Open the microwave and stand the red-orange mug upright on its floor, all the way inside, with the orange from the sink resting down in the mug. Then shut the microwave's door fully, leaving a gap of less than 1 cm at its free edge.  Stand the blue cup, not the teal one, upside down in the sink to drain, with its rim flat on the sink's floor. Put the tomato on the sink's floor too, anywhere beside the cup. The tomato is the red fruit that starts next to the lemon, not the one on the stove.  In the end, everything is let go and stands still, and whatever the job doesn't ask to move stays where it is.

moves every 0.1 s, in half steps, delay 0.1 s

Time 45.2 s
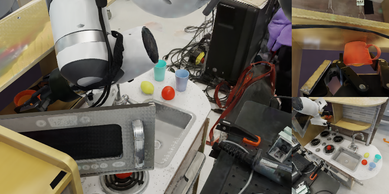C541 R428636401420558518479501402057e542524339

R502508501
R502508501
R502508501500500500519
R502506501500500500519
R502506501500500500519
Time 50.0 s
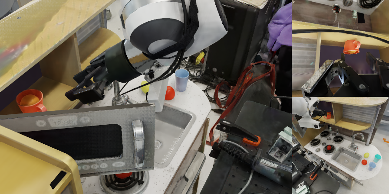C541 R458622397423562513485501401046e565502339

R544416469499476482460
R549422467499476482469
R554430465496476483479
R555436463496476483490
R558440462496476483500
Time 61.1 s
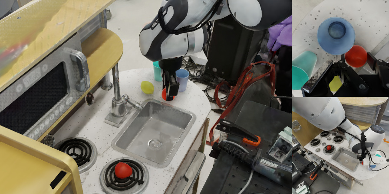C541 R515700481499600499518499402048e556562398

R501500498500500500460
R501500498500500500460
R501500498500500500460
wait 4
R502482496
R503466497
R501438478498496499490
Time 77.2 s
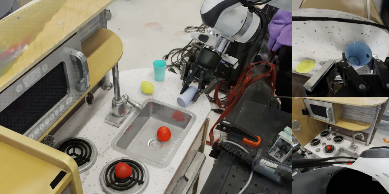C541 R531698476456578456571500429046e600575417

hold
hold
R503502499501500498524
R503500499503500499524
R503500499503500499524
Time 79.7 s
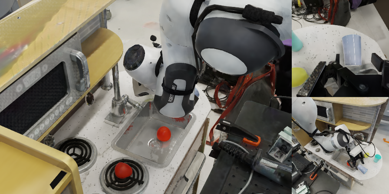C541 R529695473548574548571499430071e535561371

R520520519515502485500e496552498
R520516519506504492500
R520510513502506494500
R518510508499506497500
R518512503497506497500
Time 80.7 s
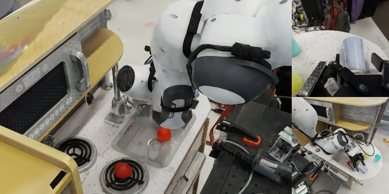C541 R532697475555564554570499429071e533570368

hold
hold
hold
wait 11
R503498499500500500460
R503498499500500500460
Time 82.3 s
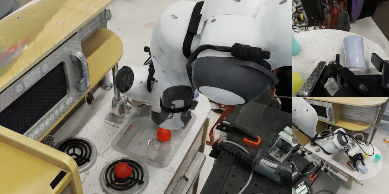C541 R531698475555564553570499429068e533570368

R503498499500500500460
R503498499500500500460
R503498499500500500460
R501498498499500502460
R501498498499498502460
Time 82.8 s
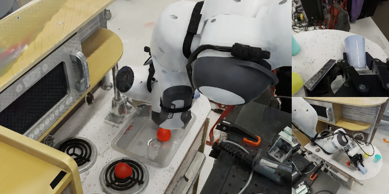C541 R531698475555564553570499429043e533570368

R501498498499498502460
hold
R496498500
R494500499
R496500500
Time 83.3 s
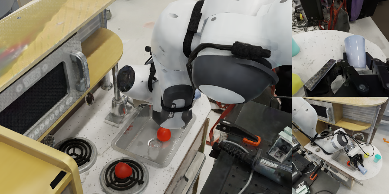C541 R532698475555564553570499429043e533570368

R498484499
R498468499
R490440487490500509490
R481420474482500516490
R466418448464498533490
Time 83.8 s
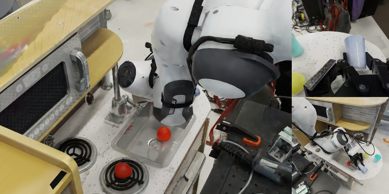C541 R531694475553566553571501429043e534565369

R453424421447498547490
R446436403433500558490
R444438397426500566490
R443440404428500567490
R445444411433498565490
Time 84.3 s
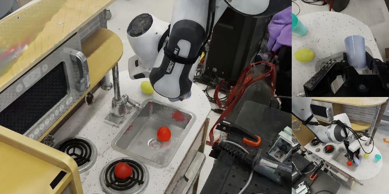C541 R521683462530591529571499430043e546540378

R447468416436498562490
R447496416439498561490
R445530411436498562490
R441554409434498563490
R437570410428498565490
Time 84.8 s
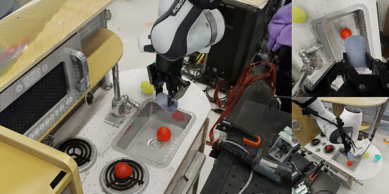C541 R510677445492599490572499431043e571530395

R427580412426500571490e624656623
R425590431433502565490e606682609
R425600451441504562490
R438612478457506545490
R449620493471506533490
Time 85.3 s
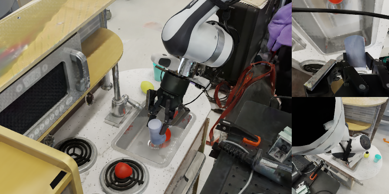C541 R503690428463581455575497434042e590548412

R458610506482506521490
R464594508489504515490
R473568512491504511490
R478548515492502508490
R484532513492502508490
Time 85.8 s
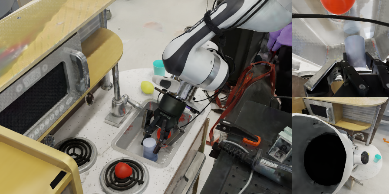C541 R499705426455574450573499432042e592567416

R488522512495500507490
R492518509495500507490
R492516508496500505490
R493516506494500504490
R494516504494500504490
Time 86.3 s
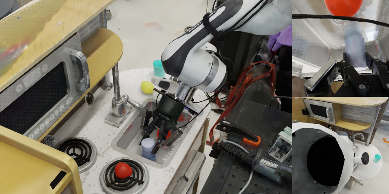C541 R498707427454573449573499432042e591570416

R495516507496502505490
R498516510
R500510511
R501504509
R500498504
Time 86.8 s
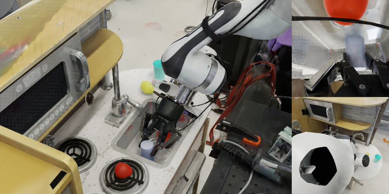C541 R497709427452571448573499432042e591573416

R499496502
R501496498
R503496497
R505496498
R505496498
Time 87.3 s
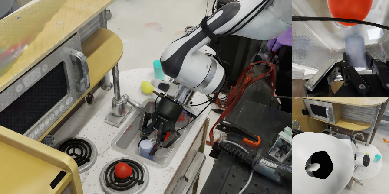C541 R497709428452571448573500432042e590574416

R505496498
R505496498
R503496497
R503496497
R503496497
R503496497
R503496497
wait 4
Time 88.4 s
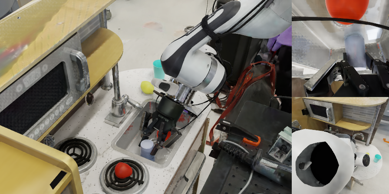C541 R497708428452571448573499432042e590573416

hold
hold
R499502502500500500534
R499500502500500500534
R499500502500500500534
R499500502500500500525
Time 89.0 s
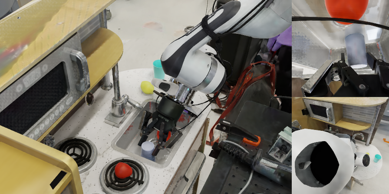C541 R497708427453571448573499432056e590572416

R500490504500500500515
R507484503498500499506
R514454508
R519428512499500497500
R529392519502500494500
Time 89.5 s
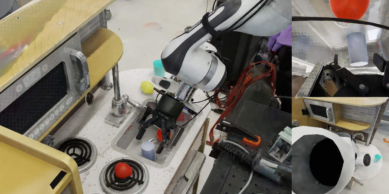C541 R498706429452571449573500432077e591569416

R538366523507498490500
R551346524512498483500
R560334523516498478500
R566334520519498476500
R569338517522498475500
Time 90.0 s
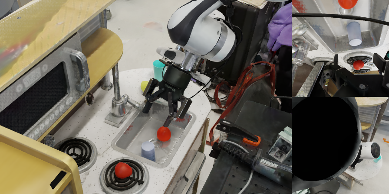C541 R503684438456578455573501431077e594549413

R562370507518498477500
R556402502513498480500
R539444495506498485500
R527476492502498490500
R517496492501498494500
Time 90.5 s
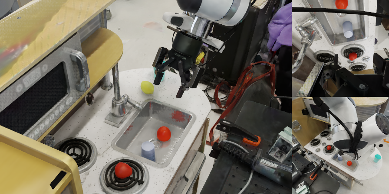C541 R511663441464586464572501431077e596527403

R509502493
R503502497
hold
hold
hold
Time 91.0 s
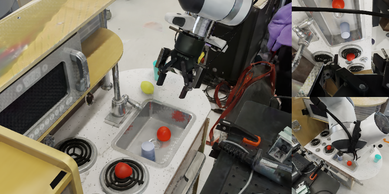C541 R513663440466587463573499431077e596525402

R497498501
R496496500
R495496502
R495496502
R497498503
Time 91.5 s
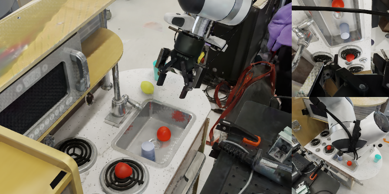C541 R513663440467587464573499432077e596525402

hold
hold
hold
hold
hold
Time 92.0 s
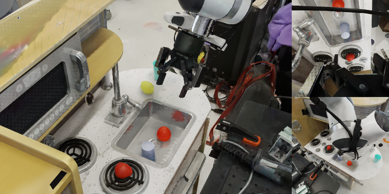C541 R513662440467587463573499432077e596525402

hold
hold
hold
hold
hold
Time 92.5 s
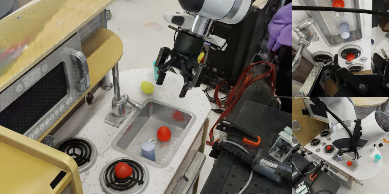C541 R513662440467587463573499432077e596525402

hold
hold
hold
hold
hold
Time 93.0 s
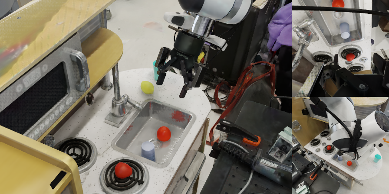C541 R513663440467587463573499432077e596525402

done
